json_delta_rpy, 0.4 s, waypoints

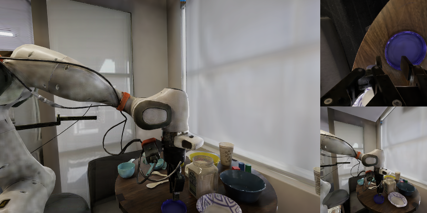R 421 -123 103, -2 1 -100, 28 96 1, 35. Camera 165 -555 427, 44 90 -7, 90 -44 -2

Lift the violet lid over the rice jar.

{"arm": {"position": {"x": 5.9, "y": -1.5, "z": 0.8}, "rotation": {"roll": -0.5, "pitch": -0.9, "yaw": -1.9}, "grip": 0.41}}
